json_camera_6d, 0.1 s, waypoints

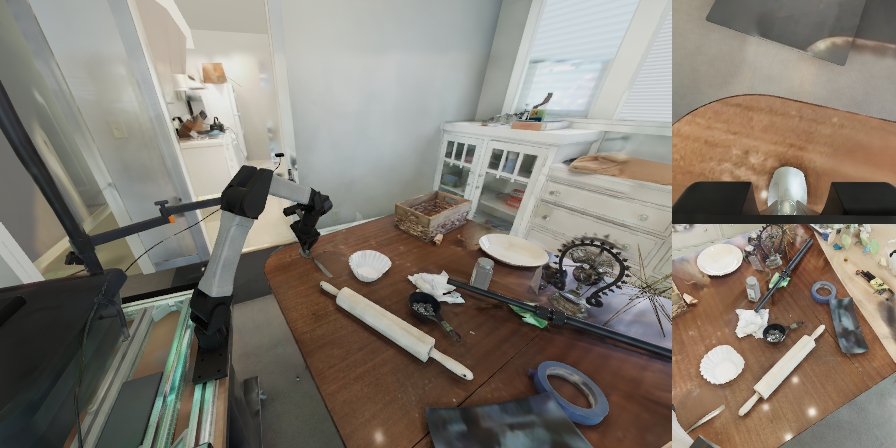R -117 104 938, -33 60 73, 74 -32 60, 15. Camera 555, -3 -88 -47
{"arm": {"position": [-0.117, 0.104, 0.938], "rotation": [-0.589, -0.737, 0.333, 0.736, -0.318, 0.597], "gripper": 0.015}}

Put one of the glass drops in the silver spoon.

{"arm": {"position": [-0.117, 0.105, 0.939], "rotation": [-0.588, -0.737, 0.332, 0.736, -0.318, 0.598], "gripper": 0.029}}
